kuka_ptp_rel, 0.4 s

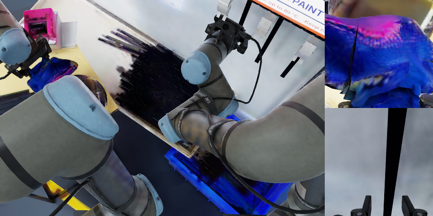R joints -53 -114 -125 -1 36 55, 640 -182 992, 72 -49 -49, -56 -83 1, 45. L joints -52 -107 -104 -67 88 169, 499 437 959, -10 -12 -99, -76 65 0, 63. Camera 44 39 1903, 33 1 -94, 2 -100 0

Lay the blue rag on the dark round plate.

R: GRIP(44.8)
L: PTP_REL {A1 -0.39, A2 2.47, A3 -3.51, A4 0.90, A5 0.08, A6 1.78}
L: GRIP(22.9)
